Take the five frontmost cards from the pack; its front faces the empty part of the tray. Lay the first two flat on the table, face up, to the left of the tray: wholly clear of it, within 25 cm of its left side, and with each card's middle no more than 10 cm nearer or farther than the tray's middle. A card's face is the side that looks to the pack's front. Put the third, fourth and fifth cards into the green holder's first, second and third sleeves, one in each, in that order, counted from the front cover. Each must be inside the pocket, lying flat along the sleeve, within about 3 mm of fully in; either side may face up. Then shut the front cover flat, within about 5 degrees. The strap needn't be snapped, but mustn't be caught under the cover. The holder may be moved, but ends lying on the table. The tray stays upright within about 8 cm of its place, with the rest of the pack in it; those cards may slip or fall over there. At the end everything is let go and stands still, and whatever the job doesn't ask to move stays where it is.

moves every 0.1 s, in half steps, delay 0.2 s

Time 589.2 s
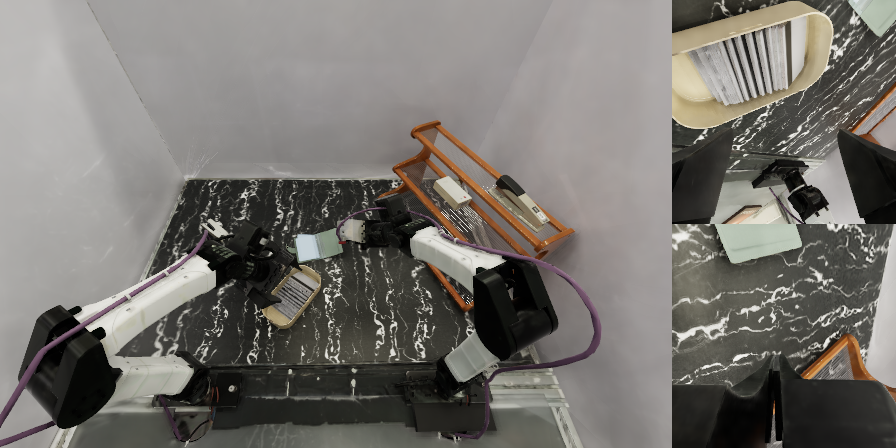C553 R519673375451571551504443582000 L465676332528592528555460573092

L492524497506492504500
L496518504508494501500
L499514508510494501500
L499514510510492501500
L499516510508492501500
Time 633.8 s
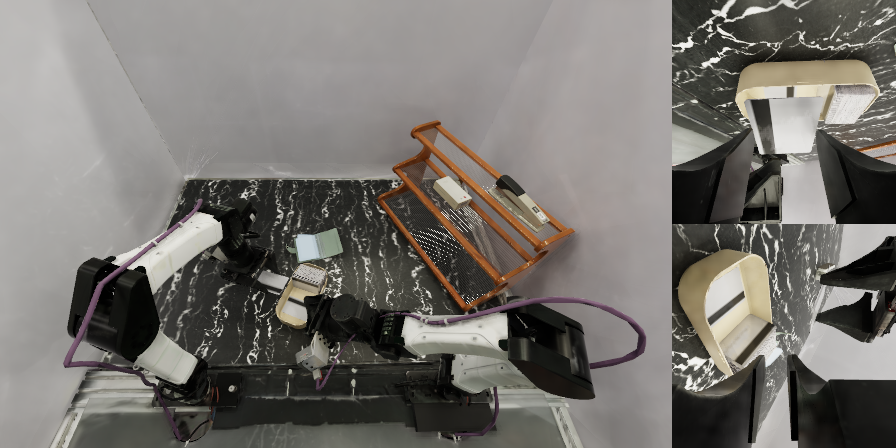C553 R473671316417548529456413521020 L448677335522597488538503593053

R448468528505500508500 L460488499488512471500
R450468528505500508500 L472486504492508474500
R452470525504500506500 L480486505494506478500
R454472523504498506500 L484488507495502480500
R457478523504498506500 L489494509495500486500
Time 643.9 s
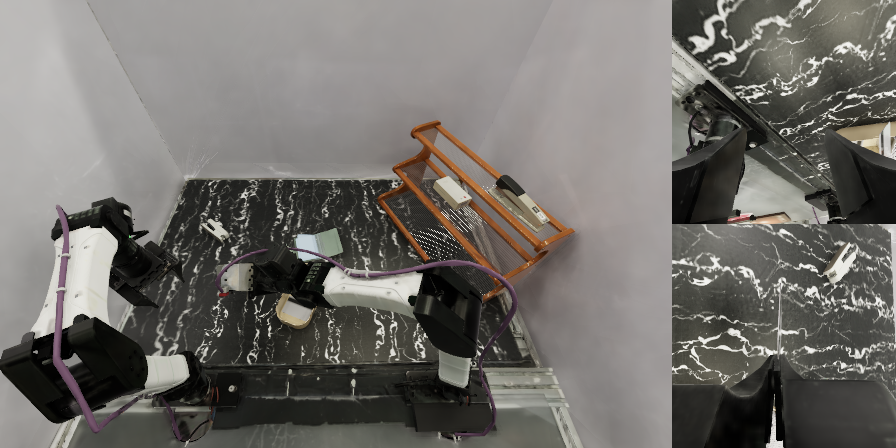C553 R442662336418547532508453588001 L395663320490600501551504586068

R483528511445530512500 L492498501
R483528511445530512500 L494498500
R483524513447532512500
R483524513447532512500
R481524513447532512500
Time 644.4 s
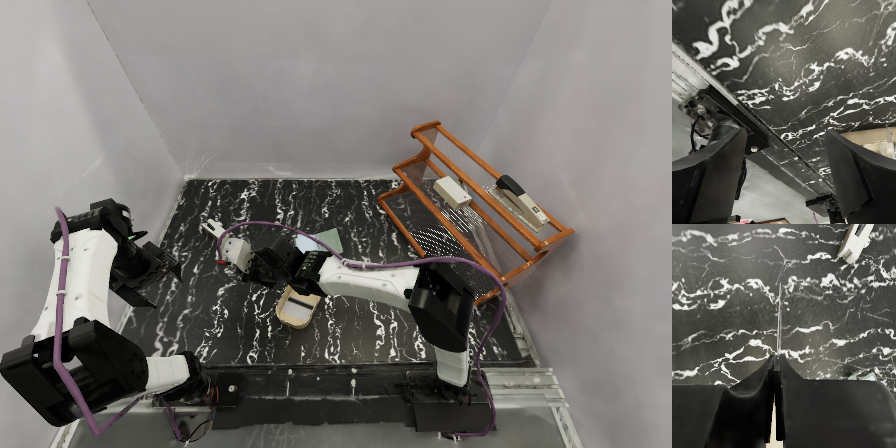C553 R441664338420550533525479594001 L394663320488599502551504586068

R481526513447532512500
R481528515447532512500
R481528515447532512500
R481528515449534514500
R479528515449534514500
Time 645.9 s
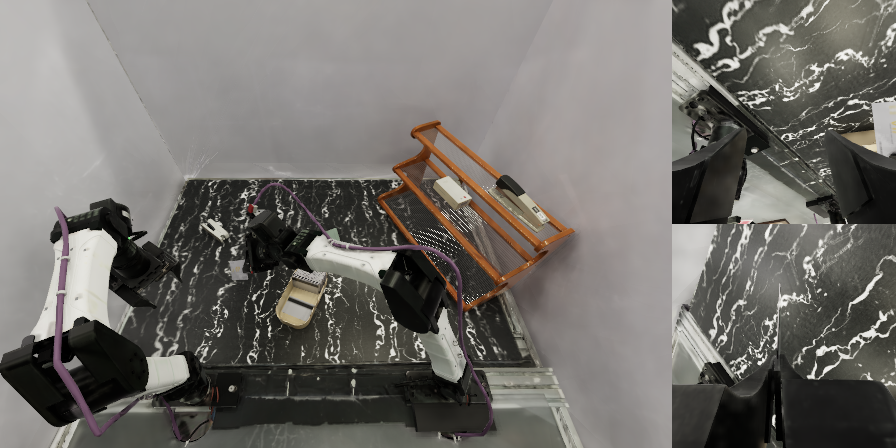C553 R438673346427560533568558545000 L393663320488599502551504586068

R479538521451538511500
R476536524453538511500
R476536524453538513500
R478538524453538513500
R480540523455538511500
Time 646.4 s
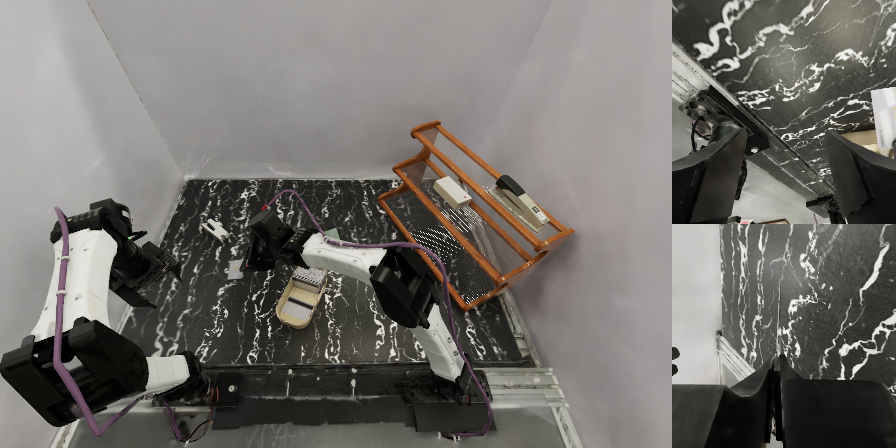C553 R436677347430564532570571511000 L393663320488599502551504586068

R478538526457538513500
R478538526465532510500
R480540523473526510500
R483548521484516507500
R485552521492508505500
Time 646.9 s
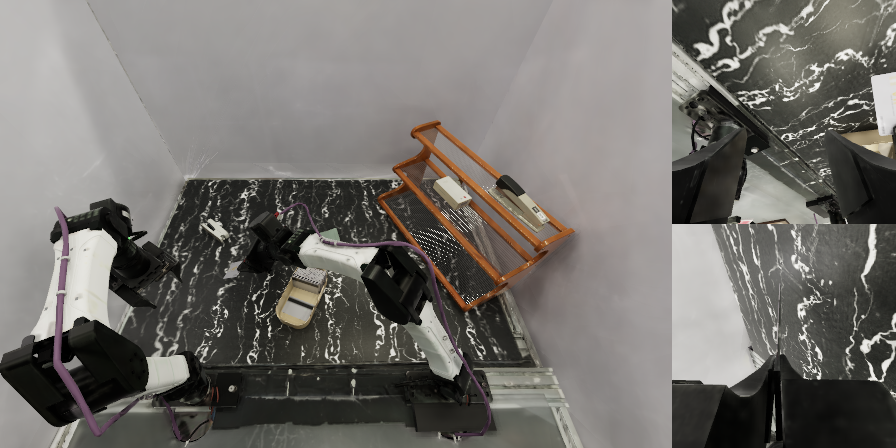C553 R434683348433567531564574479000 L393663320488599502551504586068

R487548519
R491552517
R495554512
R497554510500500498500
R501558508
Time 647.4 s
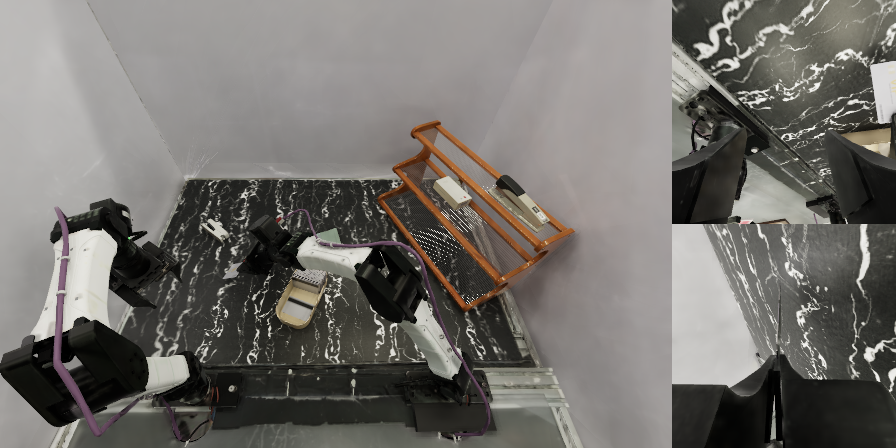C553 R432686349433567531561574472000 L393663320488599502551504586068

R501560508
R500560506
R500560506
R501554508
R501550508
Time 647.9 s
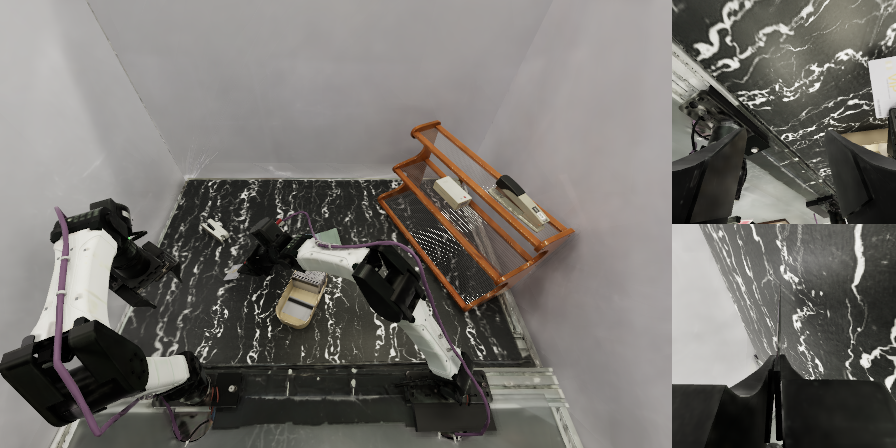C553 R432689349433567531561574472000 L393663320488599502551504586068

R501544508
R501542508
R500544506
R500544506
R502542506
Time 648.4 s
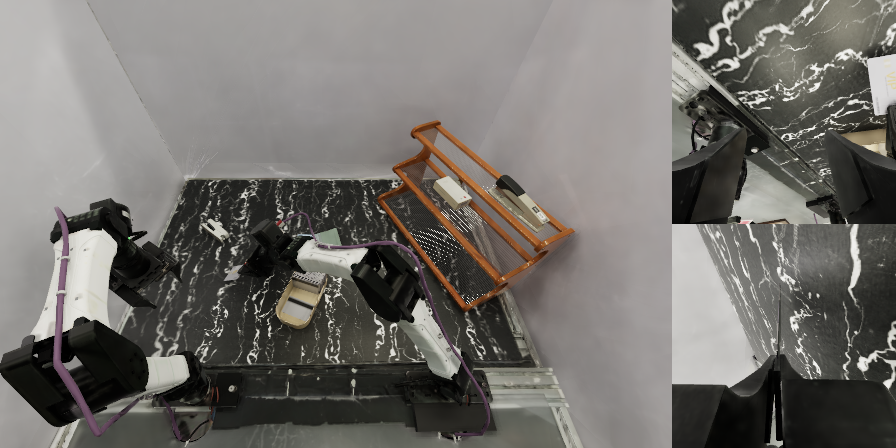C553 R432690349432567531561574472000 L393663320488599502551504586068

R504528504
R502508504
hold
hold
hold
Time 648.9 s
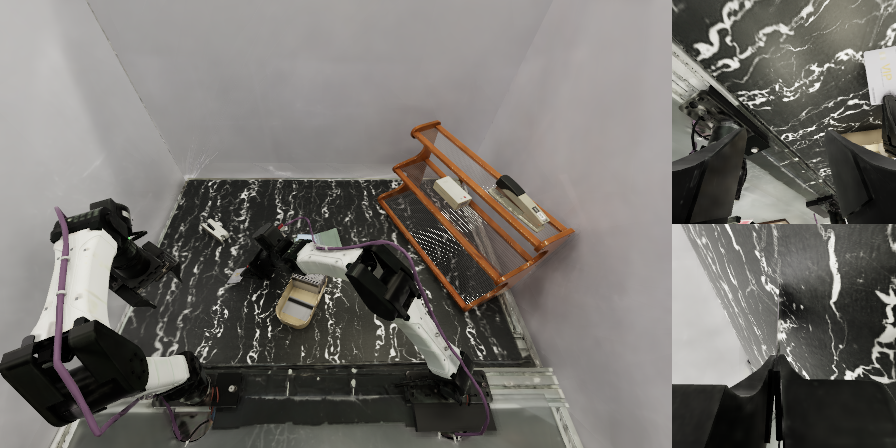C553 R432696350433568530562573471000 L393663320488599502551504586068

R498496498500498498514
R498496498500498498508
R494494496500498498513
R492492495
R492492495500498498505
R493492492
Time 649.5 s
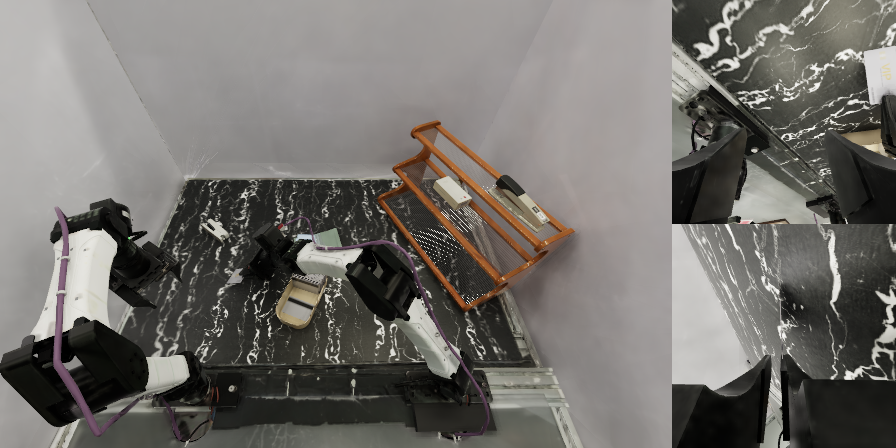C553 R432696350433568530562573471011 L393663320488599502551504586068

R501504492497498492500
R511516489495498484500
R521532485490498475500
R527540482488498469500
R531542480485500461500
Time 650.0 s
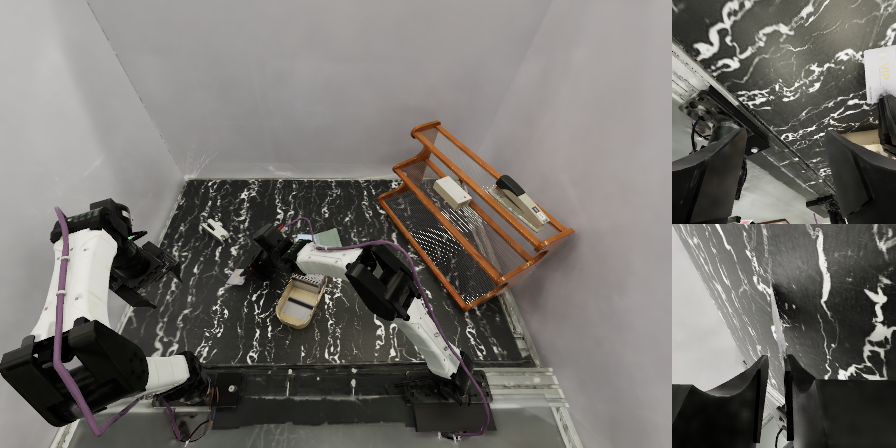C553 R434698349436572528565570470014 L393663320488599502551504586068

R533540480483500457500
R527530484487500463500
R519520489490500467500
R513514491490500469500
R504504496494500476500
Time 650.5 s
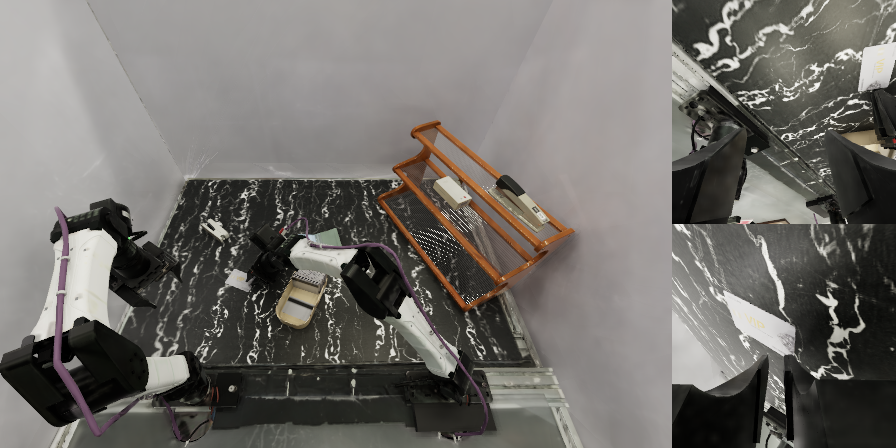C553 R438704348450584522576555465014 L393663320488599502551504586068

R504498494497498482500
R517500485497498484500
R521498485499498488500
R523496486499500490500
R527494488499500492500
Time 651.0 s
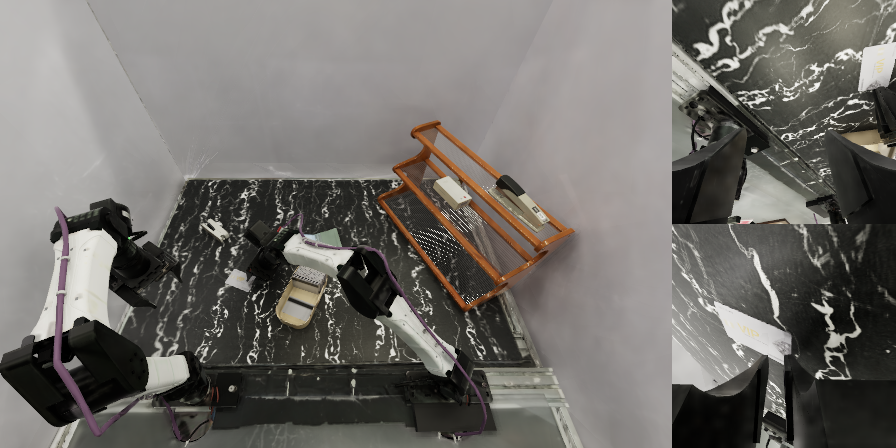C553 R437704349456587520579549464014 L393663320488599502551504586068

R523486490
R519482491
R517482487502500494500
R515482487502500494500
R515484487500500494500
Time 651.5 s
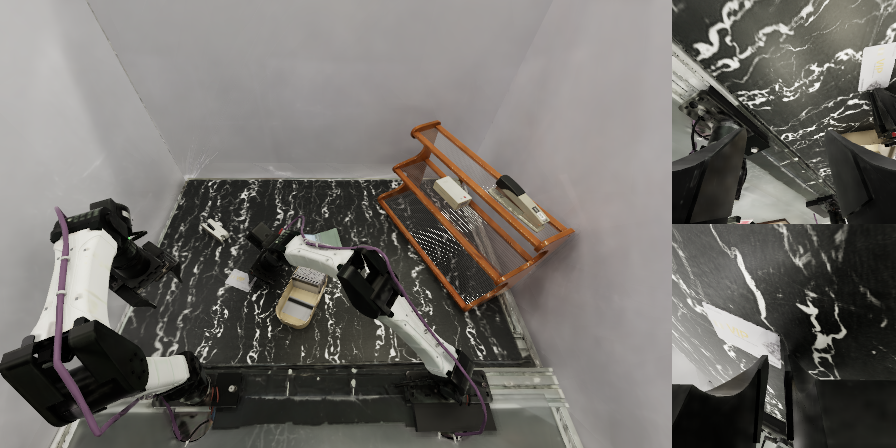C553 R439706348456588519580548464014 L393663320488599502551504586068

R515482489499500492500
R516482493499500492500
R514484493500500494500
R506484498
R498484502
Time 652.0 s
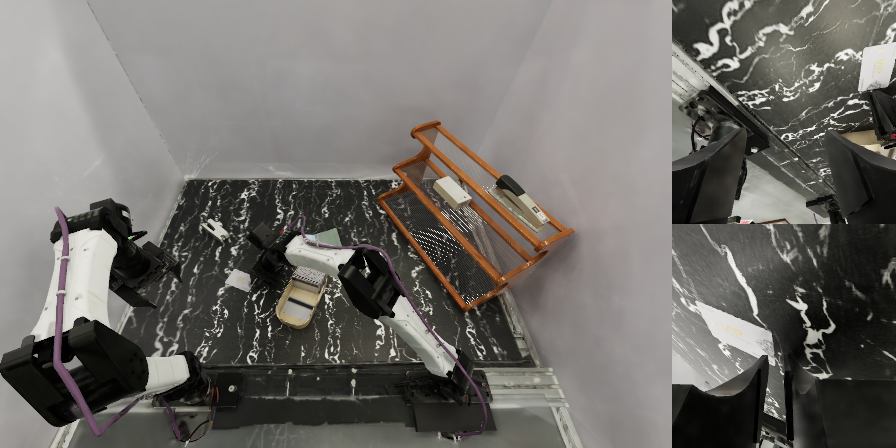C553 R441706347459589519581545463014 L393663320488599502551504586068

R492484505
R490484505504500506500
R488486505504500506500
R488488505502500506500
R490494503
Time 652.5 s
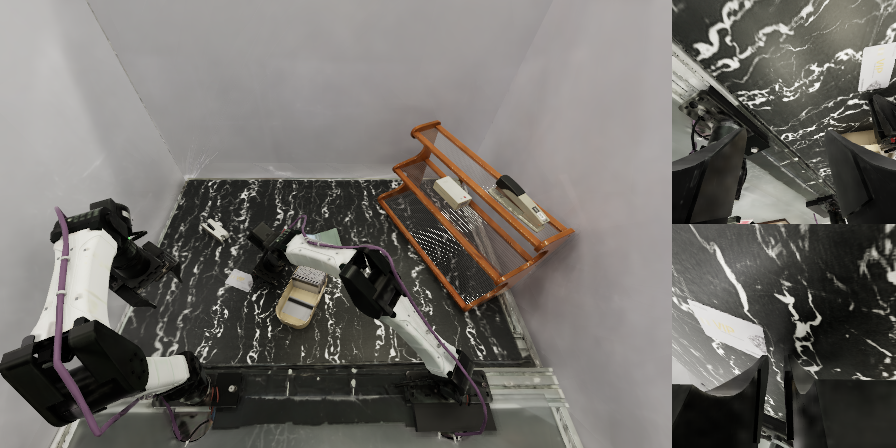C553 R442705347461590519582543463014 L393663320488599502551504586068

R490498503
R492498503
R492500503
R494500500
R496502498
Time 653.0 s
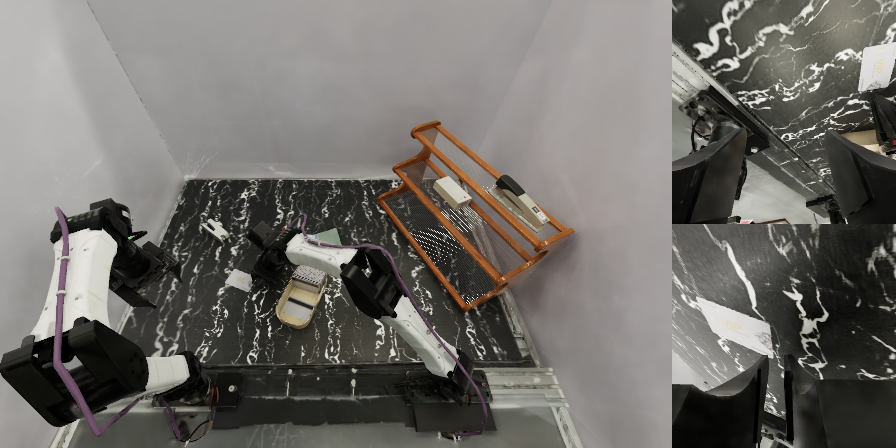C553 R442704347460589520582545463014 L393663320488599502551504586068

hold
hold
R500502498
R500504496
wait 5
R506492496502494496500
R509482491504486494500
R505454488510476493500
R499426486516468495500 L498500498
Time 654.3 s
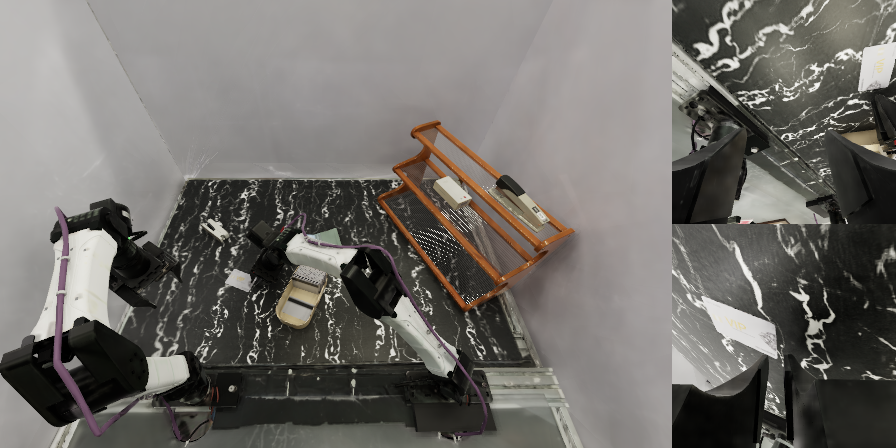C553 R441703348459589520581546464014 L393663320488599502551504586068

R497410488520464499500
R499412486522464500500
R509434485522466498500
R511448489522468498500
R507456491522468500500
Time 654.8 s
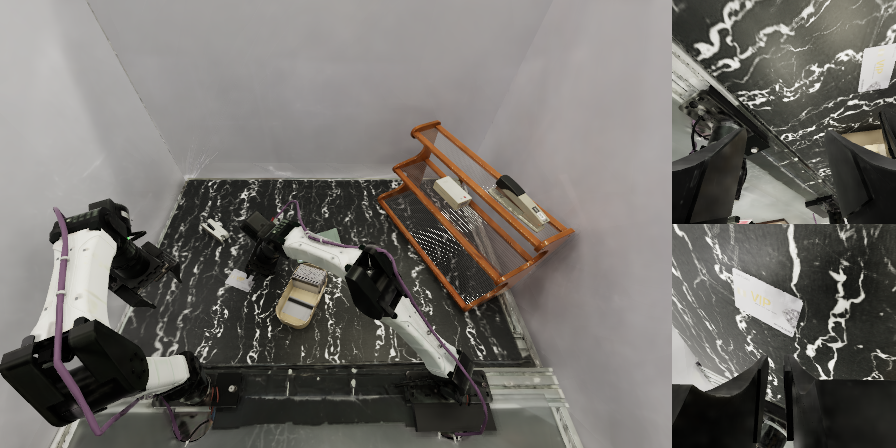C553 R440693348456587521586548481014 L393663320488599502551504586068

R507466491522470500500
R511472489526464498500
R515472487530458500500
R515468485536452499500
R517462485538450501500
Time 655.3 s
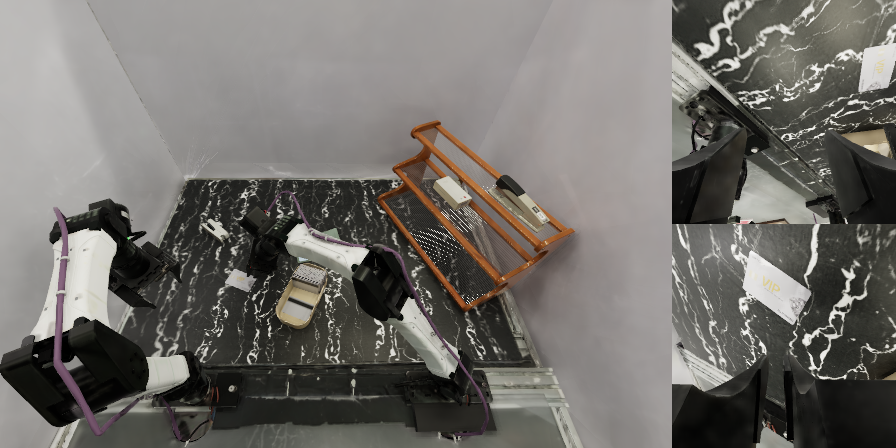C553 R441687348452585523587549502014 L393663320488599502551504586068

R515458487542450503500
R515460487542450503500
R515464487542450503500
R513466489544450503500
R513470487544452501500
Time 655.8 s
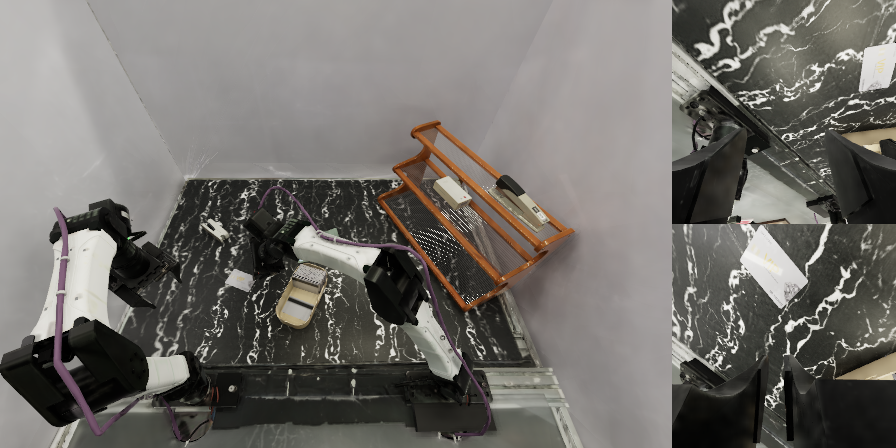C553 R445683345447581525583544534014 L393663320488599502551504586068

R513470487544452501500
R513468487546452501500
R515468489546452501500
R515470489548454501500
R513470489548454503500
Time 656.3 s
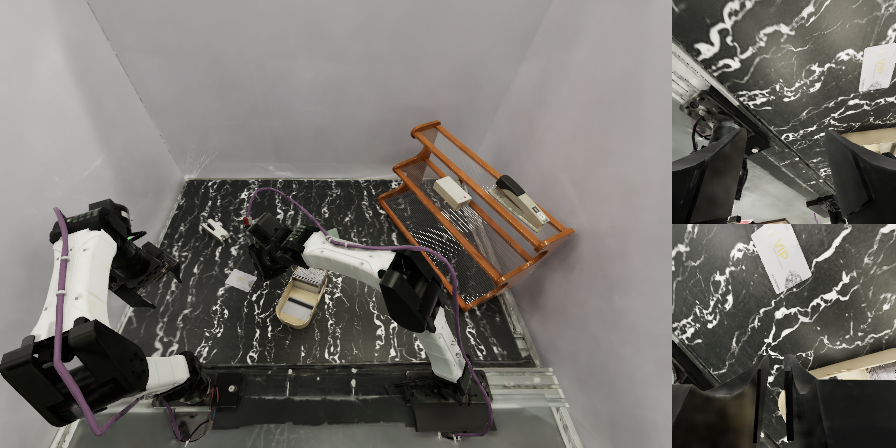C553 R448679342441576526570533563014 L393663320488599502551504586068

R515474489548456501500
R513474491550456501500
R516476493550458501500
R516478493552458500500
R520480493552460498500
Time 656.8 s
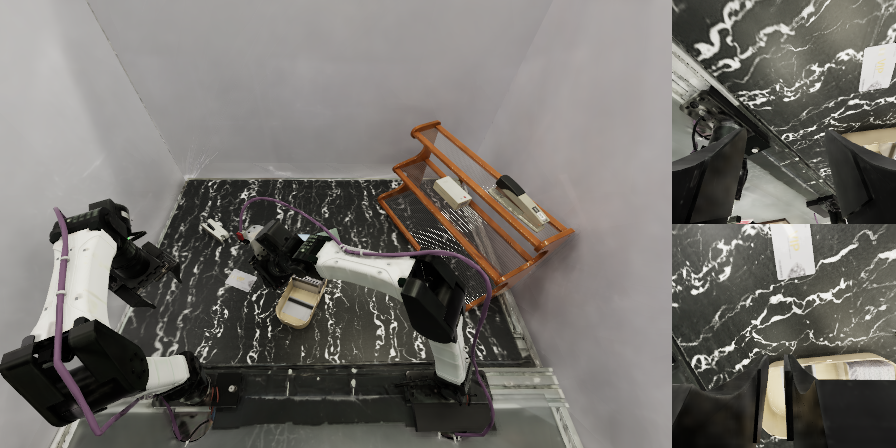C553 R452675338435571526550515585014 L393663320488599502551504586068

R522480492552460498500 L500500500498498500500
R522480492552462498505 L508502501498496500500
R524482492554462498505 L518502505500492500500
R524484492554462496500 L541508511500488498500
R524484492554462496500 L563512514500482496500
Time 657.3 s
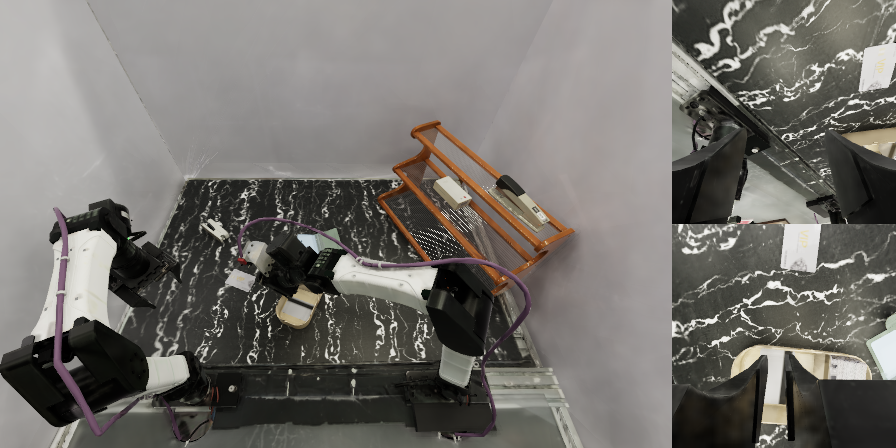C553 R456672333430566527528491596017 L393663320488599502551504586068

R520486495550466497500 L581514518500480496500
R518490497546472497500 L590516520502478496500
R516492499542474499500 L592516520502476494500
R514494499540476499500 L594518520502476494500
R516494499538478497500 L592516522502476494500
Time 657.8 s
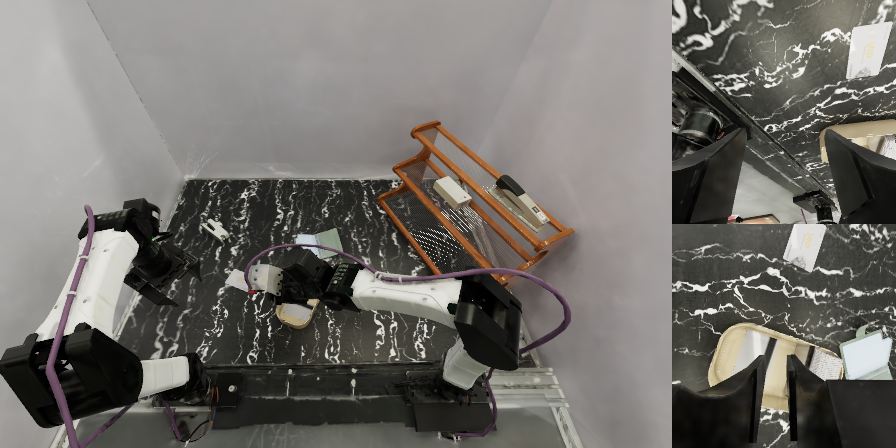C553 R461670328426562527506466594018 L406665322491600501547504588068

R514494497536478497500 L594518524502478494500
R508492499530484500500 L574514521500480494500
R510496499530484500500 L574518521500480494500
R512498497530484498500 L578522523498482494500
R518500495534482498500 L592524524498486494500
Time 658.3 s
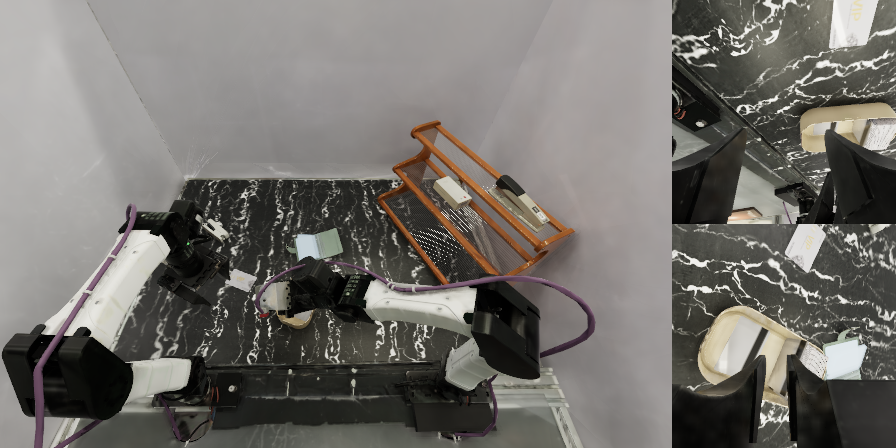C553 R465670325424559527493451587018 L422668324494600500542502591068

R512498497528484498500 L578520521498488494500
R512496499530484498500 L576518521498486494500
R512496499530484498500 L580516523500484494500
R518500495532482498500 L596518523500488494500
R514500495528486498500 L582512524500490494500
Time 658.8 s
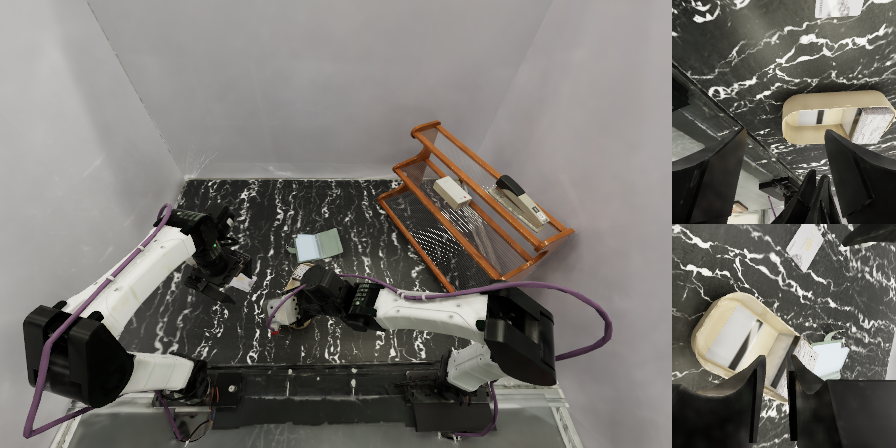C553 R468670323422556527483439578018 L436671326497600498539503592068

R514498495530486498500 L582508528502488494500
R514498495532484498500 L586506530504488494500
R520502493534482496500 L596508527504490494500
R526504492540480495500 L600516523504494494500
R527502490546476495500 L594520524504492494500
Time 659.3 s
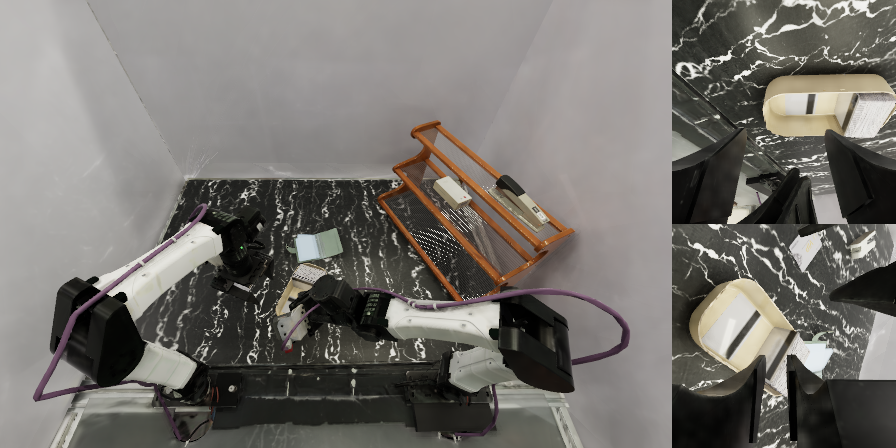C553 R472671319421555527474429566018 L450675327499600495537505593068

R531504488550474495500 L584528520504494494500
R531504488552472492500 L579536517506496494500
R531504488550474493500 L567546509506496496500
R529506488546478493500 L554552504504498496500
R520504493534484496500 L536546499
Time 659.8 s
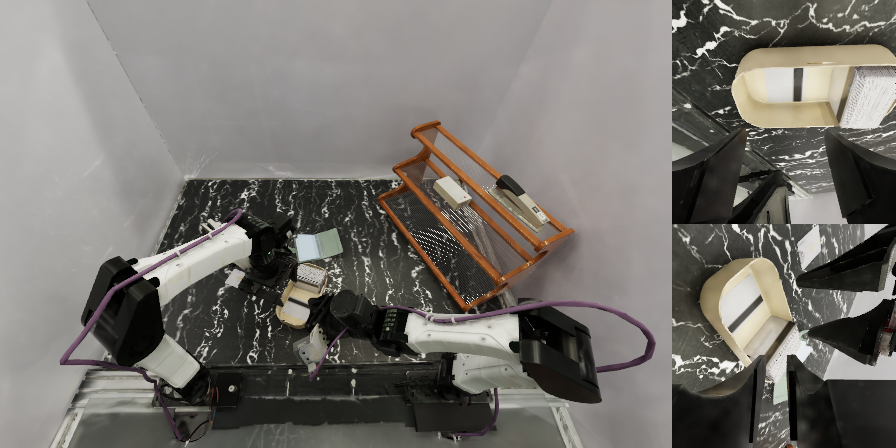C553 R479673314419552527461418542018 L464681328501600495538504592068

R514502497524490498500 L522548498
R506500502516494499500 L516544499498496500500
R508504501512496499500 L512546497
R508508501510498499500 L512544495
R506510502508500499500 L512538495498500502500
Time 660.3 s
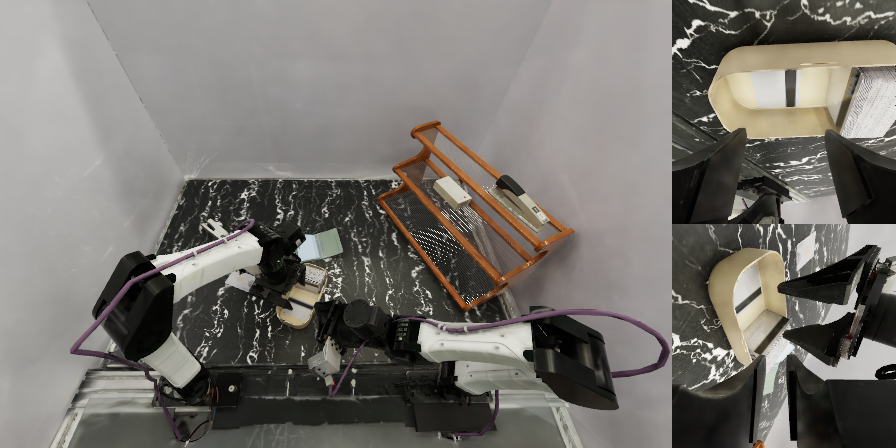C553 R482674311417550527456414524018 L468689328502600496538503593068

R504510502 L512532495
R502506502 L512530495
R502506502 L508530493
R502508504 L508532493496498504500
R502508504 L508528493
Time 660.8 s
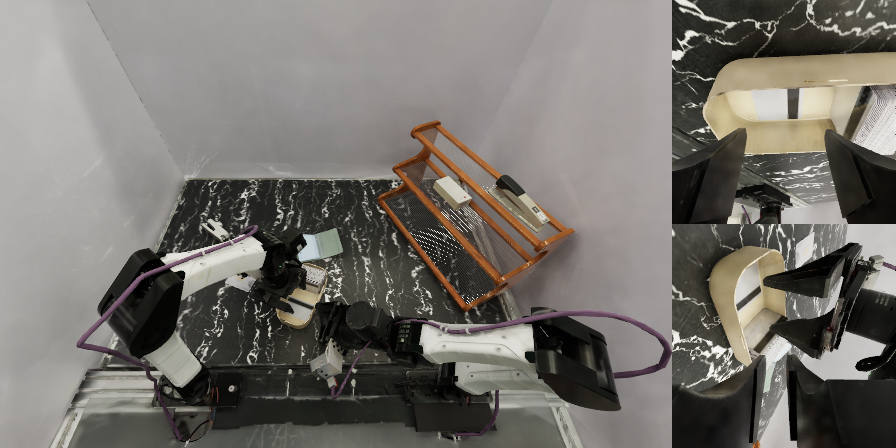C553 R483674311417549527456413522018 L468693328502600496538503593068

R502508504 L508522495
R500506502 L508518493
R500506500 L508514493
R500508500 L505514492
R500506500 L505514492
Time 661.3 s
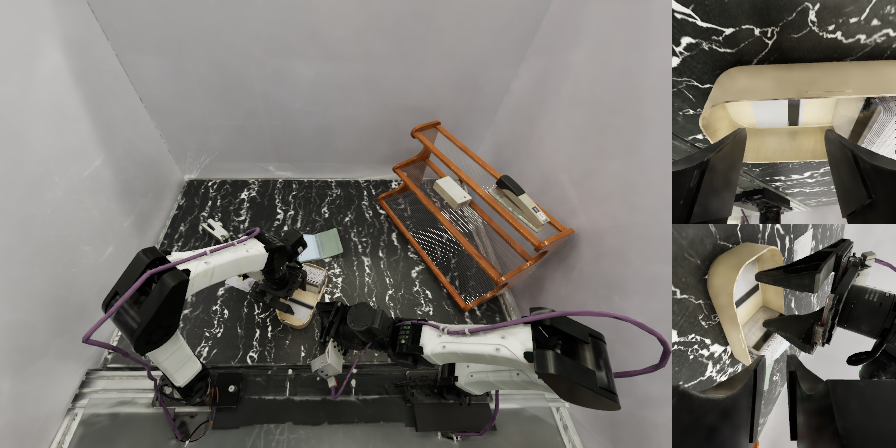C553 R483674311417548529457412521018 L468695328502600496538503593068

R502506500 L504512494
L502508498
hold
hold
hold
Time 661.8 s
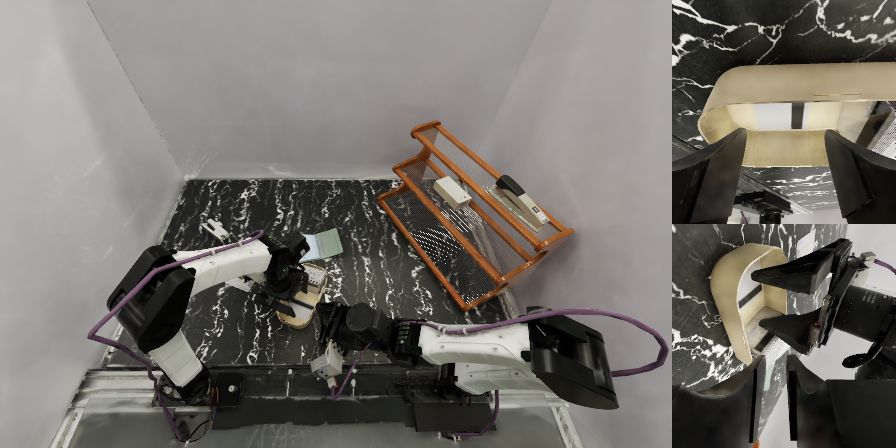C553 R483675311417549529456413521018 L469697327501600494537505593068

hold
L500508502
L500520504
L498528502498502500500
L496534498496502502500
L496524498
L496516498
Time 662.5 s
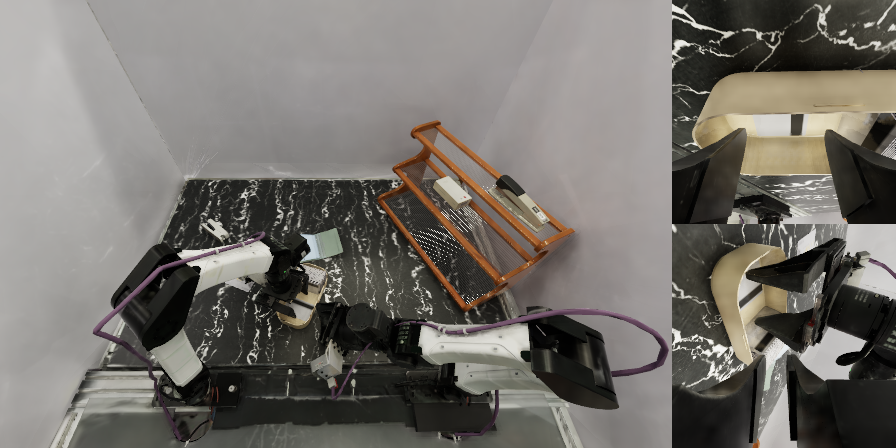C553 R483675311417549529456413521019 L469700327500600494537506593068

L496512498
L494514498
L494514498
L494516496
L492516497
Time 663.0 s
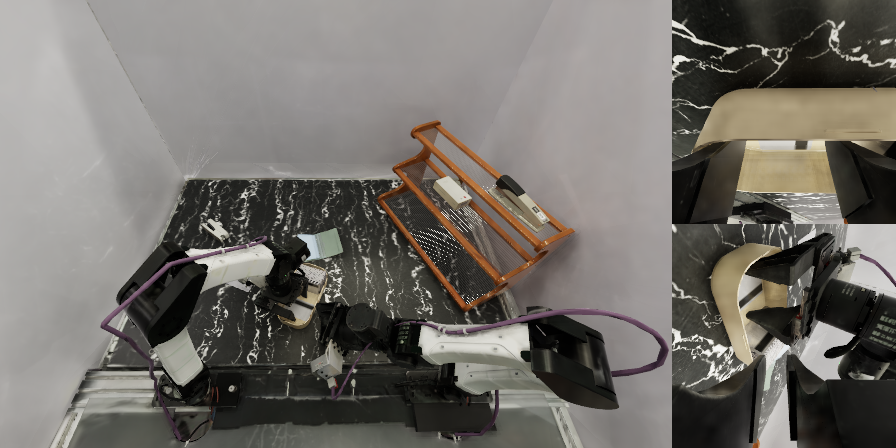C553 R483675311417549529456413521019 L469703326499600493537507593068

L489514493496502500495
L487512491496502502495
L487512491496502502492
L487512487494502502495
L485512487494502504500
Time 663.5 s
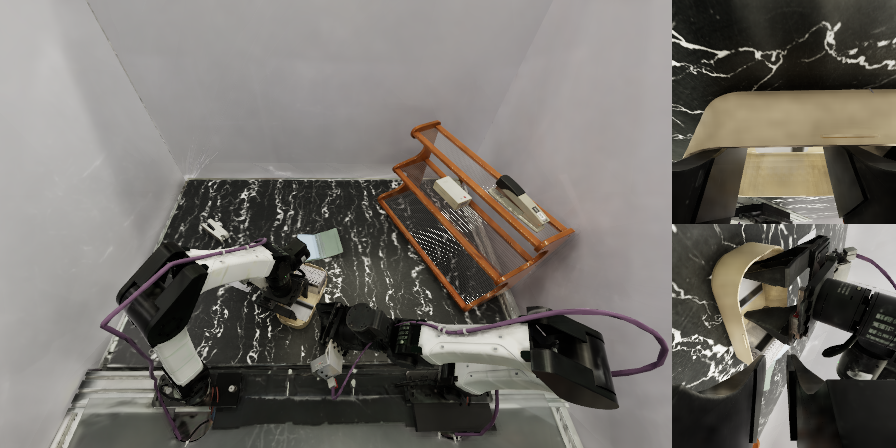C553 R483675311417549529456413521019 L469704327501600495537505593063

L485512483492502505500
L485512483492502505500
L485510485492502505500
L487510483492502505500
L487510483492502505500
L487510483492502505500
L487510483492502505500
L487510483492502505500
L487510483492502505495
L487510483492502505495
L487510483492502505493
L487510483492502505500
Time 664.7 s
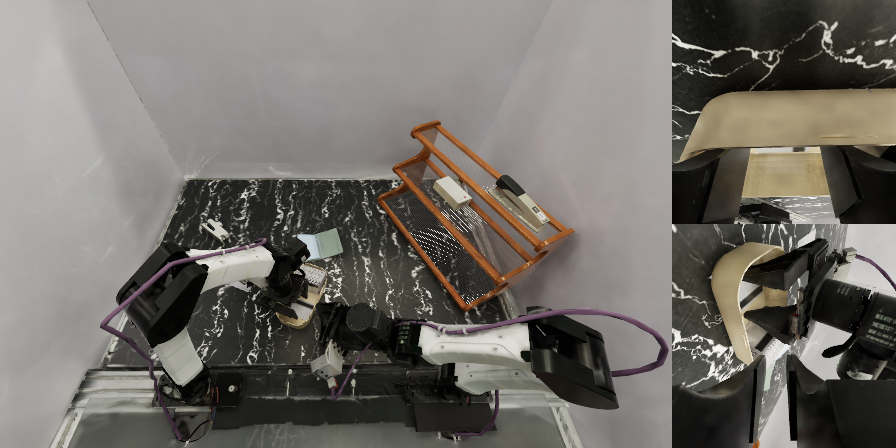C553 R483675311417549529456413521019 L469704327501600495537504593057

L485510483492502505500
L485510485492502505500
L485510483492502505500
L485510483492502505500
L485510483492502505495
L485510483492502505495
L485510483492502505495
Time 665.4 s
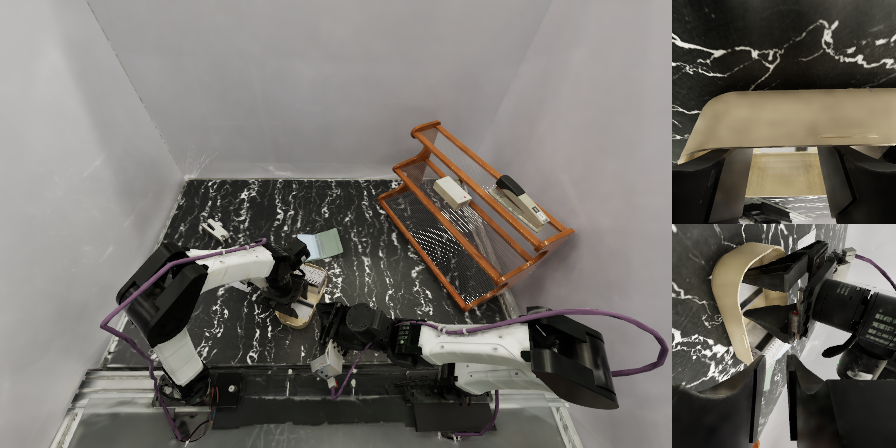C553 R483675311417549529456413521019 L469704327502600495537504593053

L485510483492502505506
L485510483492502505500
L485510483492502505500
L485510483492502505500
L485510485492502505500
L485510483492502505500
L485510483492502505500
L485510483492502505500
L485510483492502505500
L485510483492502505500
L485510483492502505500
L485510483492502505500
L485510483492502505500
L485510483492502505500
L485510485492502505500
L485510483492502505500
L485510483492502505500
L485510483492502505500
L485510485492502505500
L487506483492504507500
L491500481490504507500
L493492482490504507500
L493486486490504507500
L493476488492502507500
L495468492494502504500
L500460498
L504452506
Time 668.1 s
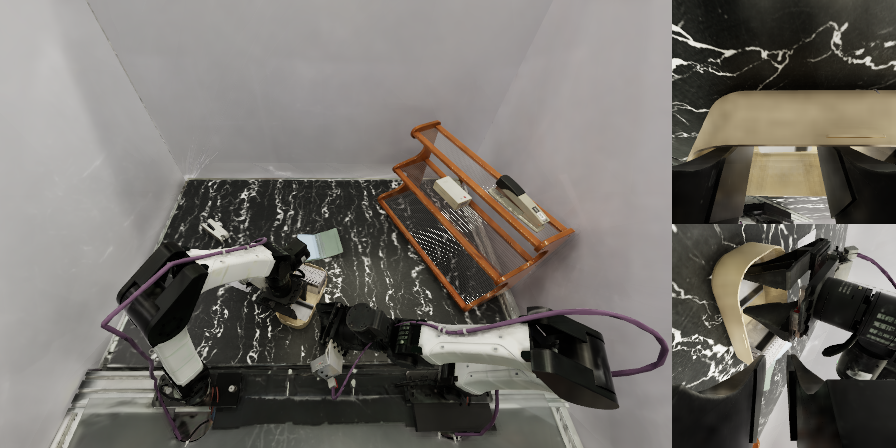C553 R483675311418549529456413521019 L468704326500600492537507593053

L511454511
L511460515506502496500
L511466513506502496500
L511466513506502496500
L511466515508502493500
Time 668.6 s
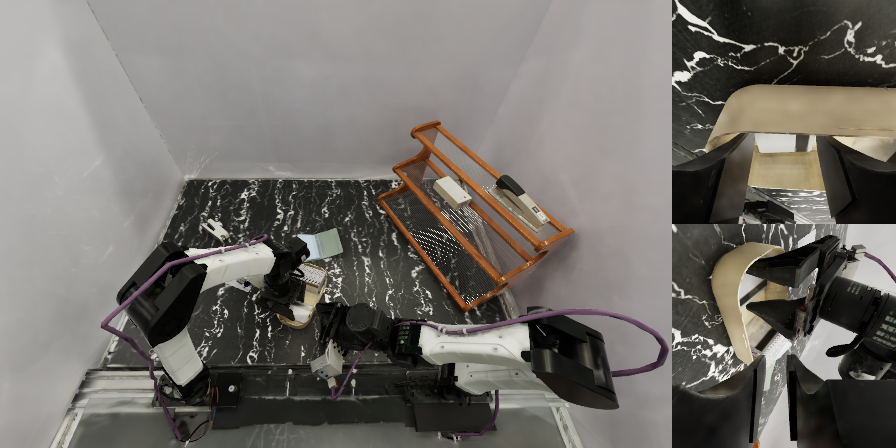C553 R483675311418549529456413521019 L467702324497599489536512592053

L513468515508502493500
L513470515508502493500
L509478511506502496500
L504488504
hold
